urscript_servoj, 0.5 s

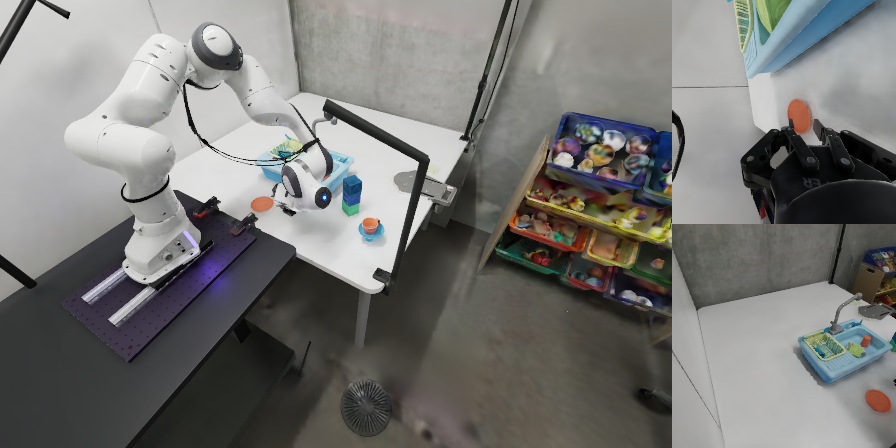R joints 12 61 -43 -127 91 86 92, 392 -58 67, 21 82 -54, -13 -52 -84, 40. Camera -265 -733 848, 60 36 -71, 51 -86 -1
servoj([0.2122, 1.0562, -0.7536, -2.2199, 1.5954, 1.5066, 1.6017])
rq_move(137)

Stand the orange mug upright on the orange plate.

servoj([0.3150, 0.9638, -0.9620, -2.2033, 1.4255, 1.5956, 1.6099])
rq_move(0)
